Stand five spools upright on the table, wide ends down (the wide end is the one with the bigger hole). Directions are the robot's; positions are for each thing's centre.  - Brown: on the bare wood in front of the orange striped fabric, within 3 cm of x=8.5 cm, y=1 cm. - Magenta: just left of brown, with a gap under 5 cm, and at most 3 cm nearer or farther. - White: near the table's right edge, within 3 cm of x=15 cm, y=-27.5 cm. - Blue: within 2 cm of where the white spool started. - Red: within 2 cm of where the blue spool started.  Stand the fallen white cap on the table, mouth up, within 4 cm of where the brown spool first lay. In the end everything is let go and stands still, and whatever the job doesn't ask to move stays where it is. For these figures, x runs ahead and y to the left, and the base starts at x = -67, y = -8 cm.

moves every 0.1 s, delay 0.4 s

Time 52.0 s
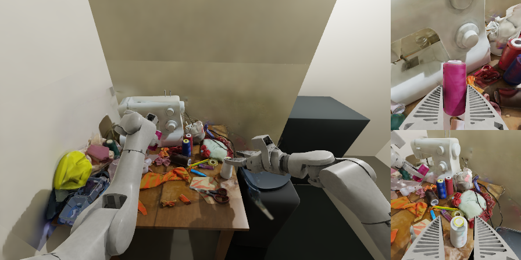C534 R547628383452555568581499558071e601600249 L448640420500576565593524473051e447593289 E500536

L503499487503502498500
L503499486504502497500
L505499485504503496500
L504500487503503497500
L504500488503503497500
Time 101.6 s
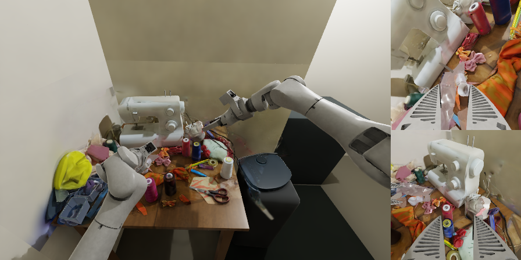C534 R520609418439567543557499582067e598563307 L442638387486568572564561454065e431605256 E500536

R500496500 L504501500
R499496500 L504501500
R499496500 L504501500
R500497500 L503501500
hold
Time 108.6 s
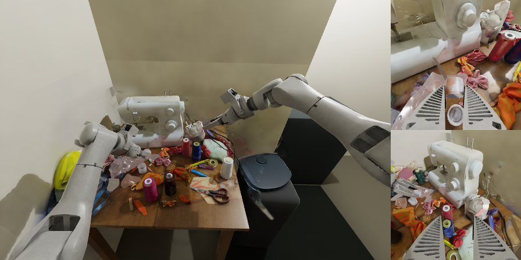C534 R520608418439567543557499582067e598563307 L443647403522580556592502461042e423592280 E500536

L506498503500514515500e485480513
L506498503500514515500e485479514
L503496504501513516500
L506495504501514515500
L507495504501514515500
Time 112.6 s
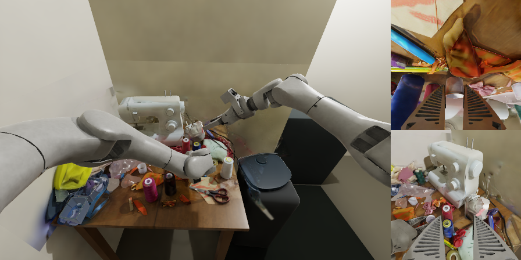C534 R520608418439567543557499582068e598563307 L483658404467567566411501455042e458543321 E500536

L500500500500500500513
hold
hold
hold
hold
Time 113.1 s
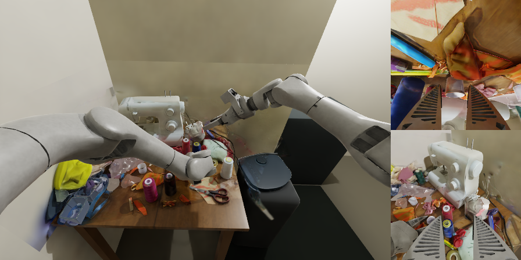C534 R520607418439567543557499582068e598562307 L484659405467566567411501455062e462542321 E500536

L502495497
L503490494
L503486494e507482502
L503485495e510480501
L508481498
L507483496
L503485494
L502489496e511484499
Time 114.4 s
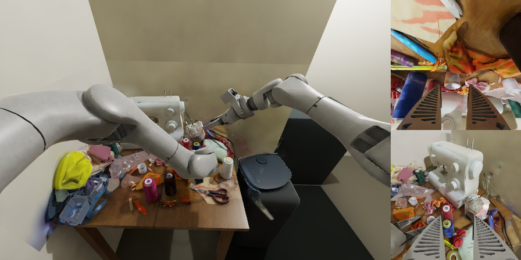C534 R520607418439567543557499582068e598562307 L486650398466567566411500455066e465530321 E500536

L504485494e514478496
L507482497
L505487498
L501494499
L500498500e505494498
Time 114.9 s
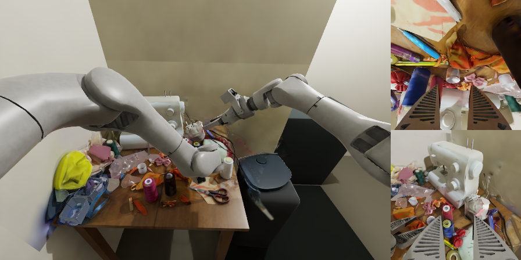C534 R520607418439567543557499582068e598562307 L487644395466567566411500454070e468524321 E500536

Le505495498
L502497502
hold
hold
hold
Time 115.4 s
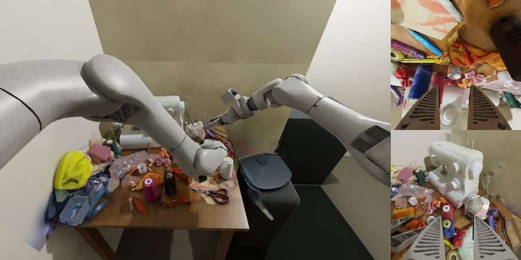C534 R520607418439567543557499582068e598562307 L489641394467566567411500455070e471519319 E500536

hold
hold
hold
hold
hold
hold
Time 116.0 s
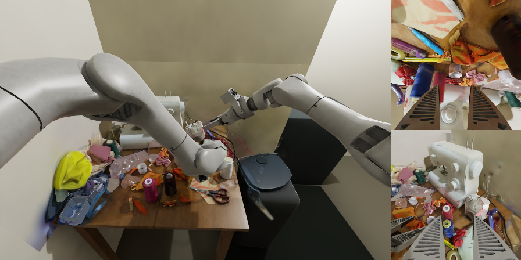C534 R520607418439567543557499582068e598562307 L489640395467566567411500455070e472519319 E500536

hold
hold
hold
hold
hold
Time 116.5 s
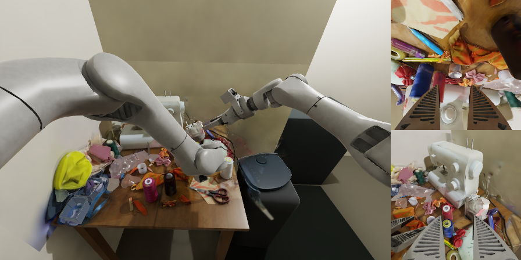C534 R520607418439567543557499582068e598562307 L489640395467566567411500455070e472519319 E500536

done
